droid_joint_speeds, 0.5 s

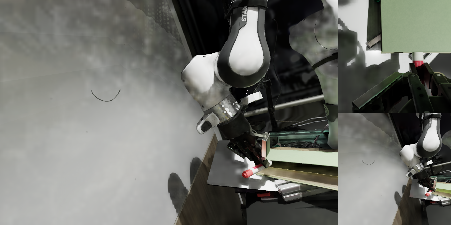R joints 24 -8 1 -163 9 140 -46, 255 139 102, -27 -2 -96, -86 45 23, 16. Camera 204 602 419, 49 -86 -18, -83 -39 -39

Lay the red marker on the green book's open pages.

[-0.06, -0.17, 0.03, 0.07, -0.46, -0.58, -0.08, 1.00]
